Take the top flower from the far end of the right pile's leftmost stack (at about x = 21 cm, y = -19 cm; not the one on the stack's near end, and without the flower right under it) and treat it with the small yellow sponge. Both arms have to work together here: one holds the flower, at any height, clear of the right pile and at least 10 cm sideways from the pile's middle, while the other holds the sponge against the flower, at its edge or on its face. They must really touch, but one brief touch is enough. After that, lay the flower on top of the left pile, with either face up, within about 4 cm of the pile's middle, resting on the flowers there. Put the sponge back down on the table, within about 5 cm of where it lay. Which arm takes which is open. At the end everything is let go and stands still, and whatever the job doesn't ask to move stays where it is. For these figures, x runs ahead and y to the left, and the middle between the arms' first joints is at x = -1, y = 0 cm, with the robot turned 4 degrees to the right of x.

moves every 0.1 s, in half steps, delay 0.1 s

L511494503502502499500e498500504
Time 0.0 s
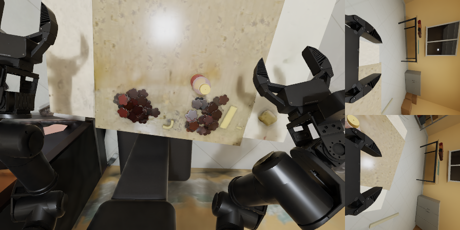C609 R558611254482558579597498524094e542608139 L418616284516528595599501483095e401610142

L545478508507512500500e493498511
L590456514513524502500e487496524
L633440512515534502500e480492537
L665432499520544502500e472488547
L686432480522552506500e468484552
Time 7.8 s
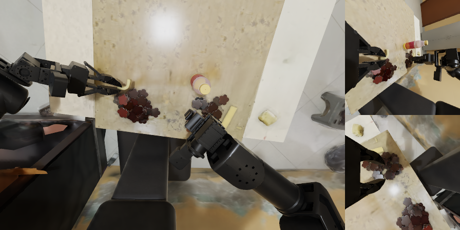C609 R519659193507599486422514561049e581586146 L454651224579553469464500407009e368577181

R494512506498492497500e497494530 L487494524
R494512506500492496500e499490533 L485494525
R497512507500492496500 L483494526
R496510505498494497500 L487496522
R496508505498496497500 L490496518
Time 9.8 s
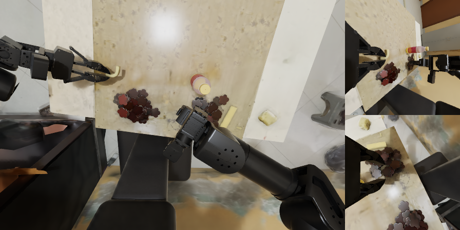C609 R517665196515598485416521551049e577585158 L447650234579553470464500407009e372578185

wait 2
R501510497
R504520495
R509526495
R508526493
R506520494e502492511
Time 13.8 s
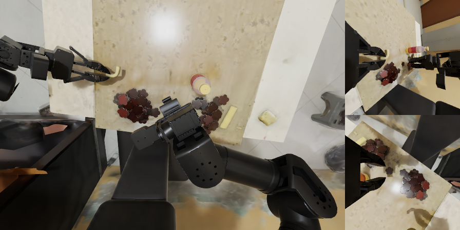C609 R497655205495599487452509587037e570588165 L447650234579553470464500407009e372578185

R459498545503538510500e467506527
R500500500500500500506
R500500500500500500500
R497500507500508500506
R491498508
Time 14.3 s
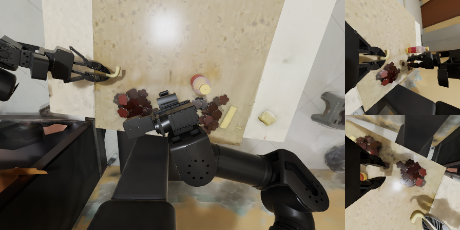C609 R491654210488599490469506595033e566589168 L447650234579553470464500407009e372578185

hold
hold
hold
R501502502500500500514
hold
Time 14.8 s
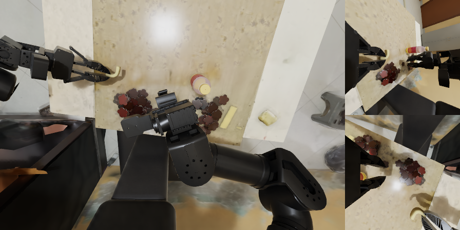C609 R490654211487599490471505596030e564590168 L447650234579553470464500407009e372578185

R498500501500500500496
R498500501500500500492
R500500500500500500495
hold
hold
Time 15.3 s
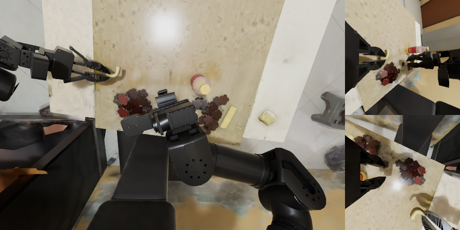C609 R490654211487599490471506596033e564590168 L447650234579553470464500407009e372578185

hold
R511506487502508496506
R524512474505518492506
R524522462502520492514
R521526464502518492511e504500495
R518530471504518491507e499500503
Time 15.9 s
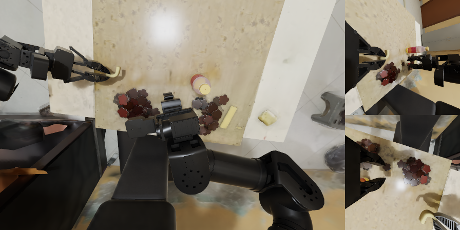C609 R494656208491599495482503598041e565591166 L447650234579553470464500407009e372578185

R514526480504514491500
R507520484501512495500
R506518490502510496500
R504518491502508496500
R502518492500506496500
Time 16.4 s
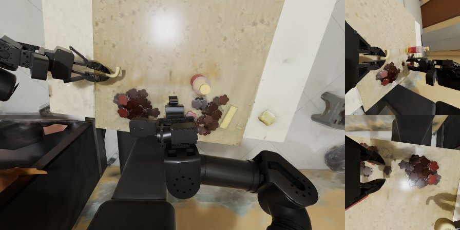C609 R498662204497600499495501600048e564592165 L447650234579553470464500407009e372578185

R501516495501506497500
R501514495501506497500
R502514492501506497500
R502512492
R501508495
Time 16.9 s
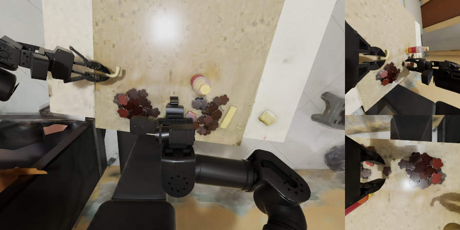C609 R498665202500600500501500600048e562594165 L447650234579553470464500407009e372578185

R501504497
hold
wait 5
R497512499
R496522500
R497526499
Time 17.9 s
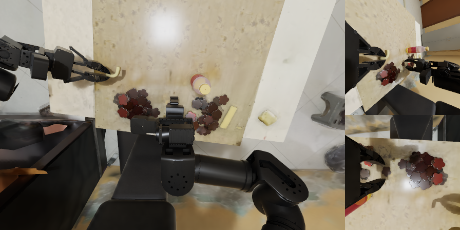C609 R498668202500600500501500600048e561595163 L447650234579553470464500407009e372578185

R500524500
R499520498
R499516498e490514480
R499508498e492512484
R501504497
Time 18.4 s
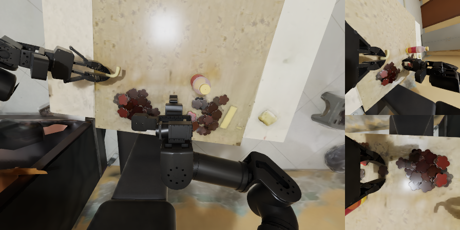C609 R498672202500600500501500600048e560597160 L447650234579553470464500407009e372578185

R500500500500502500495
R500500500500500500495
R500500500499500498492
R502502499499500498492
R502502499500500500492
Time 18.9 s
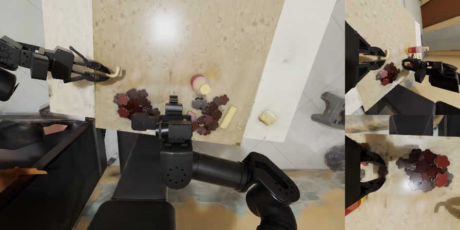C609 R498673202500600500502500600044e559598160 L447650234579553470464500407009e372578185

R502502496500500500492
R502502496500500500492
R502502496500500500495
R502502496499500498495
R502486496499500498506
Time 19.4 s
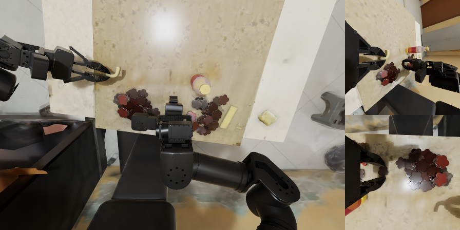C609 R498672202500600500502500600039e559597160 L447650234579553470464500407009e372578185

R501472497
R499462505
R499460505
R500476504
R500490504
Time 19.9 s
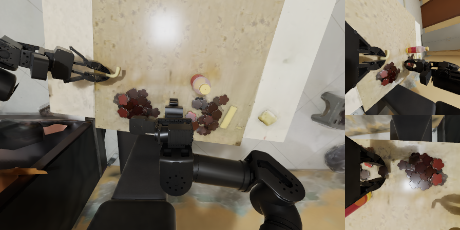C609 R498666201500600499502501600039e560595163 L447650234579553470464500407009e372578185

hold
hold
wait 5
R485478514501506506500
R471456529503510512500
R465452535503510512500
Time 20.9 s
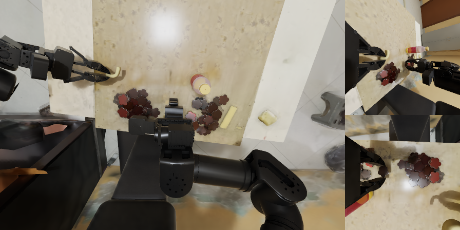C609 R496663203498600500504500600039e560595165 L447650234579553470464500407009e372578185

R463462539503512512500
R456468547504512514500
R464474545503512512500
R464484549503512512500
R458494555501514513500
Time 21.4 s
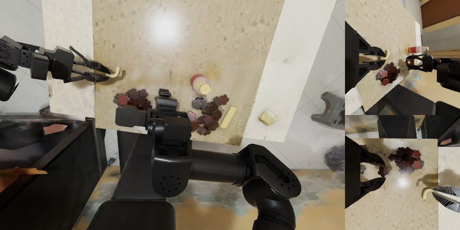C609 R487654214486599503514499599039e554595169 L447650234579553470464500407009e372578185

R462498546500512512500
R461502544500512512500
R454506548501512513500
R458506543500510512500
R464506529499506505500 L506500499
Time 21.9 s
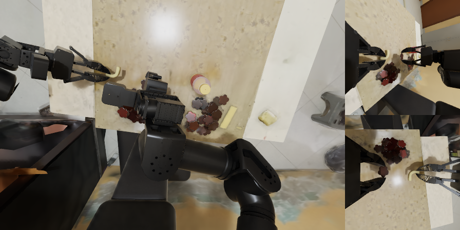C609 R477653226477597507524499597039e544598170 L447650234579553470464500407009e372578185

R464504522 L511500496
R466502521499502503500 L513500495
R475502517 L509502495
R485502509 L503502498
R484500508 L505502497
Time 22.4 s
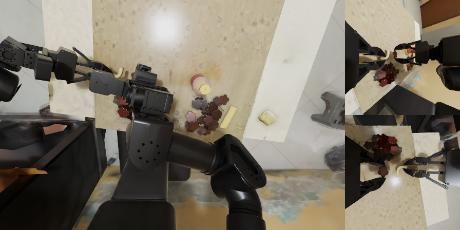C609 R469654232474596507528500596039e535599172 L449649234579553470464500407009e372578185

R485500506 L507502496
R484502505 L506502494
R486502504 L504502495
R486502504 L504502495
R486502504 L505504497
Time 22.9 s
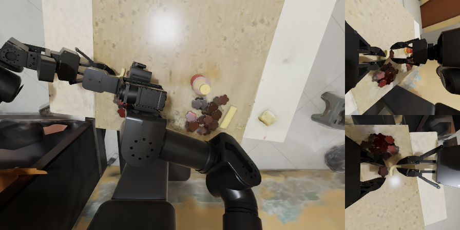C609 R465654234474596508528500596039e532598173 L451649233579553470464500407009e372578184

R488502503 L503504498
R491500501
R493498500 L502500496
R493498500 L502500496
R493498500 L502500496
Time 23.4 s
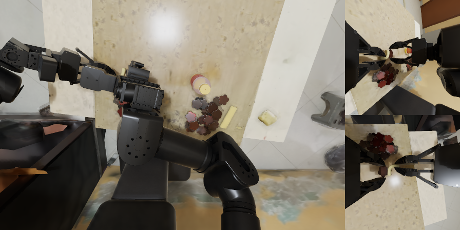C609 R464654234474596507528500596039e530598174 L451650233579553470465500406009e372578184

R493498500 L502500496
R494498501
R495498499
R495498499
R496498500
R496498500
R495498499
R495498499
R496498500
R513500476500486496500
R530504452500472488500
R520510437501470486500
R502514433501474486500 L495502503
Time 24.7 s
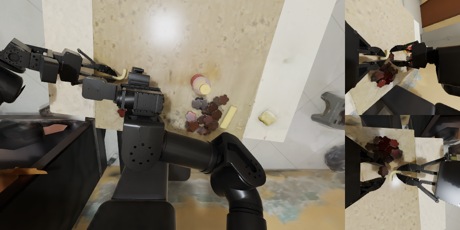C609 R466654228478597504516499599039e535598174 L452649232579553469464500407009e372578184

R492512444499482491500 L495502503
R496514446499482491500 L497502502
R496516439500480488500
R495514445500482488500
R496518446500480488500
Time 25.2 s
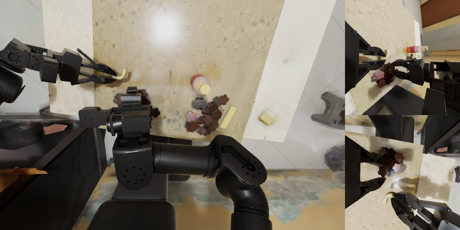C609 R463657212486599500496499600039e537597174 L452650232579553470464500407009e372578184

R493522441500476488500
R496518454499484491500e493492511
R500526477500494496500e496500500
R503538489
R505542485
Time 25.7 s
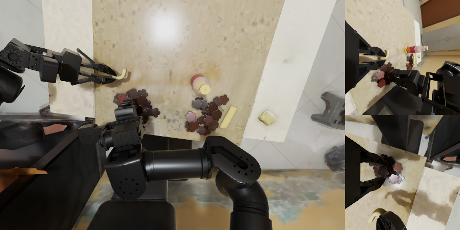C609 R461662202492600500482499598039e535597175 L452650232579553470464500407009e372578184

R507534491
R507518500
R508510498
R506506499499500498514
R506506499499500498513
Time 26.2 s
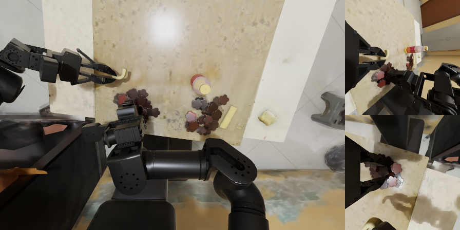C609 R461667201492600499482500598040e535599172 L452650232579553470464500407009e372578184

R507504500499502498510
R507504500
R506504499
R504502500
R504502500
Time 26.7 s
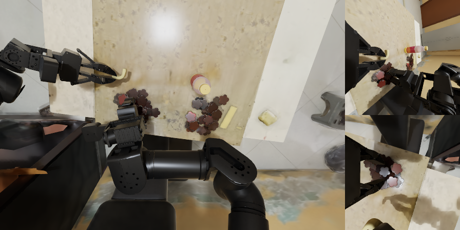C609 R461667201493600499483500598051e535598173 L452650232579553470464500407009e372578184

R510460497
R518418494
R506436506
R499478505
hold
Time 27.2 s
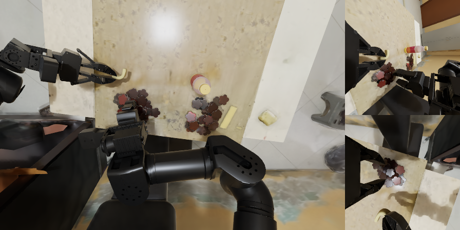C609 R463657200493600498483501599051e538594178 L452650232579553470464500407009e372578184

hold
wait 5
R526498501500492500500 L518502475
R549496501500484500500 L534504452
R558496500500482500500 L543504435
R555494495500482500500 L544504434
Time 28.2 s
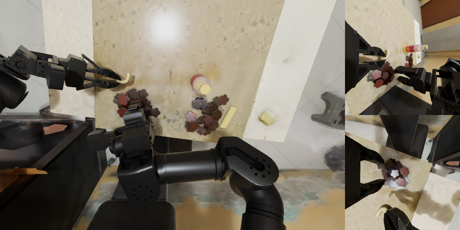C609 R470656201494600498476500597051e545593177 L456650228580553471465501406009e369577182

R558494496500482500500 L544504434
R556494497498482501500e569470494 L543506432
R556494497498482501500e567464495 L542506433
R557492501503482501500 L543504432497504499500
R555494498500484500500 L543504435
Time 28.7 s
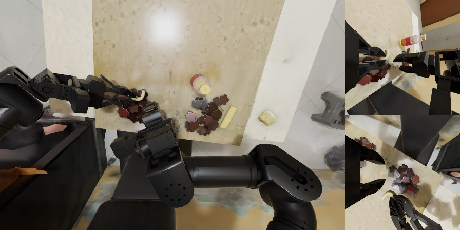C609 R485655200494600497460500592051e563587174 L467651213579553471465500406009e366577178

R555494495500482500500 L543504435
R557496494500480500500 L543506435
R557498494500482500500 L543504435
R556498492500482500500 L543506435500504500500
R557498489500480500500 L545506431
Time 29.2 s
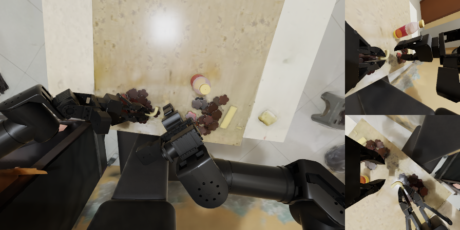C609 R500654198495600496445500583051e578578168 L477653198579553470464500407009e365580176

R555496490500480500500 L544506434
R556488492500480500500 L541522440
R558480491500478500500 L537538445
R550482494500482500500 L531540454
R544466495501480502500 L520540467
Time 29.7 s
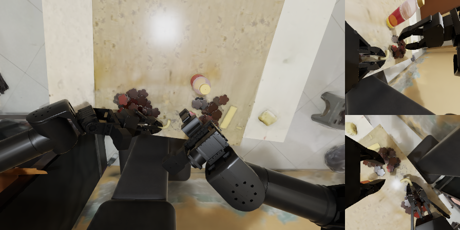C609 R513652196496600495431501572051e589567161 L487657186579553470463501407009e369584174

R542448496501478502500 L514544480
R532454502500484500500 L510538485
R513478502500492500500 L507528489
R501494502 L507524491
L503516493
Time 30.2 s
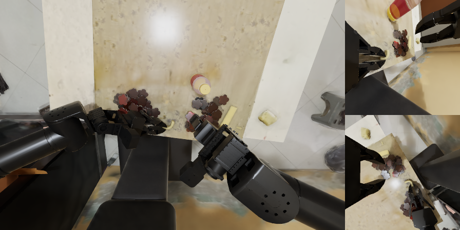C609 R522644195496600494421501562051e595557156 L490666182579553469463500407009e374589173

L501506495
L501500495500502500518
L501500495500502500518
L502500496500502500514
L502500499500500500505
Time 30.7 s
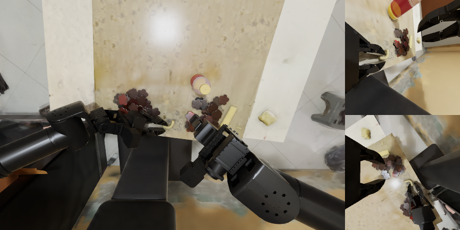C609 R522644195496600494421501561051e595557156 L491668181579553469463500407021e375590173

hold
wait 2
L495470503
L490448506
L492442510
L497464507
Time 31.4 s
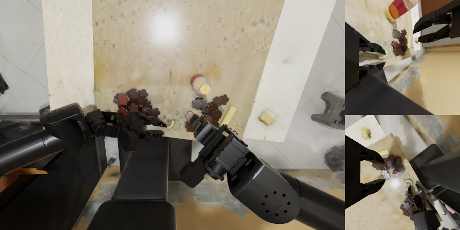C609 R522644195496600494421500561051e595557156 L489662181578553469463500407025e372587174

L496472509
L494472510
L494470513
L496474509
L496480509
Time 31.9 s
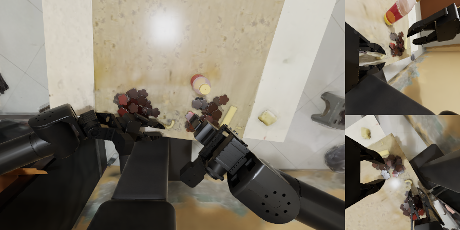C609 R522644195496600494421500561051e595557156 L488656182579553469463500407025e368584174

L497484507
L497486507
L499486505
L498484508
L498486508
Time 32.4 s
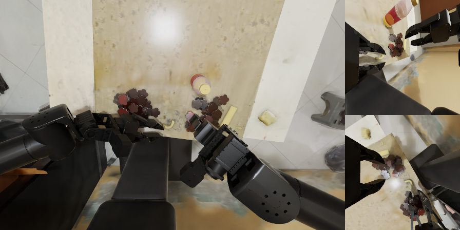C609 R522644195496600494421500561051e595557156 L487652183579553469463500407025e367582174

L499492505
L499496503
hold
L500498504
L500498504
hold
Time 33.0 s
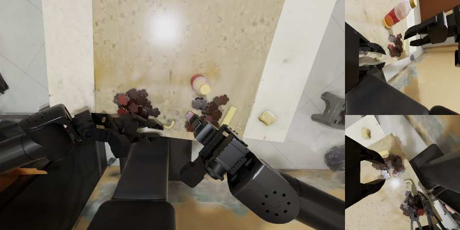C609 R522644195496600494421500561051e595557156 L487650184579553469463500407025e366581175

hold
hold
hold
hold
hold
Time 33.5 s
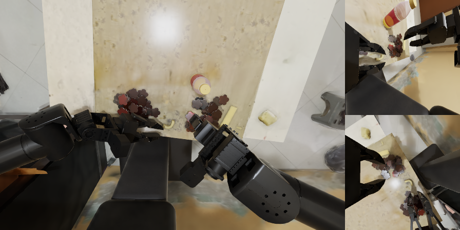C609 R522644195496600494421500561051e595557156 L487650184579553469463500407025e366581175

hold
hold
hold
hold
hold
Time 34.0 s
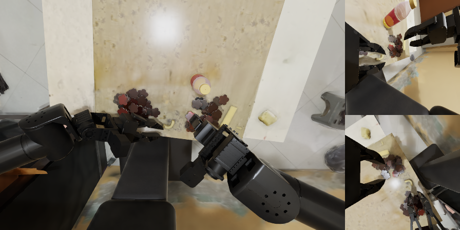C609 R522644195496600494421500561051e595557156 L487650184579553469463500407025e366581175

hold
hold
hold
hold
hold
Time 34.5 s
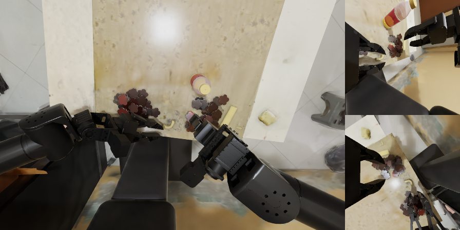C609 R522644195496600494421500561051e595557156 L487650184579553469463500407025e366581175

done
